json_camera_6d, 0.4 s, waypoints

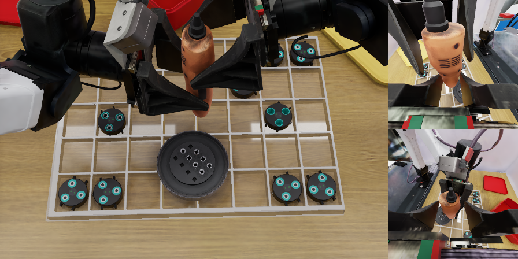R 2 -91 536, -97 21 11, -15 -90 42, 71. L 10 -56 596, 98 17 -5, -18 90 -39, 44. Camera 698, -2 -43 -90
{"right": {"position": [0.002, -0.091, 0.536], "rotation": [-0.186, -0.390, -0.902, -0.149, -0.896, 0.419], "gripper": 0.071}, "left": {"position": [0.010, -0.056, 0.596], "rotation": [0.024, -0.394, -0.919, -0.180, 0.903, -0.391], "gripper": 0.044}}

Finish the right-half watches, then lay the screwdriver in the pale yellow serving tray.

{"right": {"position": [0.002, -0.090, 0.536], "rotation": [-0.184, -0.390, -0.902, -0.152, -0.896, 0.418], "gripper": 0.067}, "left": {"position": [0.010, -0.056, 0.596], "rotation": [0.023, -0.397, -0.917, -0.174, 0.902, -0.395], "gripper": 0.033}}
